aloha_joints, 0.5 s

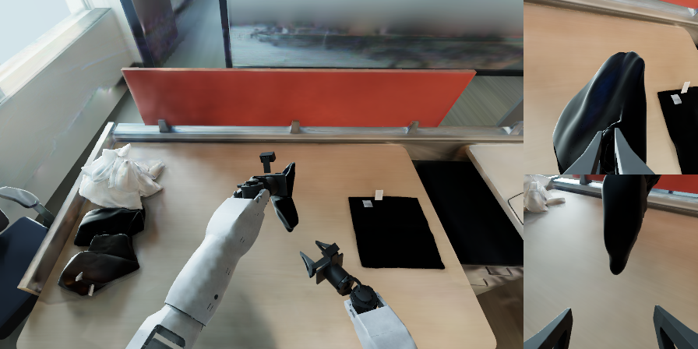R joints 17 -13 12 89 -4 5 20, 488 -105 173, 81 52 -27, 54 -84 -1, 63. L joints 17 8 -28 -79 44 36 -11, 691 -15 272, 68 -44 -59, -24 -89 38, 10. Torso joints -65. Base. Camera 157 59 974, 62 -1 -78, -1 -100 1
[0.293, 0.148, -0.480, -1.379, 0.763, 0.629, -0.193, 0.11, 0.289, -0.221, 0.209, 1.552, -0.070, 0.086, 0.343, 0.70, -0.065, 0.000, 0.000, 0.000]

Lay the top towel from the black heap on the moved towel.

[0.298, 0.162, -0.493, -1.379, 0.773, 0.620, -0.206, 0.00, 0.289, -0.221, 0.209, 1.552, -0.070, 0.086, 0.343, 0.70, -0.065, 0.000, 0.000, 0.000]
